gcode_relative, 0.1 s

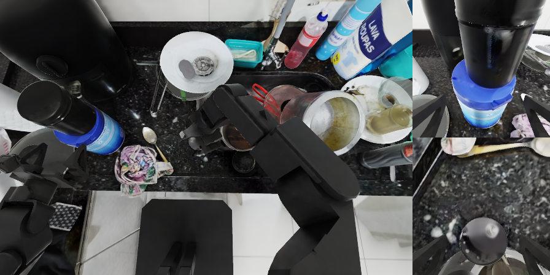R 435 -104 31, -23 37 -90, 86 52 0, 92. L 371 222 182, 94 -1 -34, -1 -100 1, 99. Camera 283 -146 624, 26 2 -97, 1 -100 -1

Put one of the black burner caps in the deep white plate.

T1 G91 G1 X0.8 Y1.8 Z-4.4 A0.3 B-0.2 C-0.3 S91.9
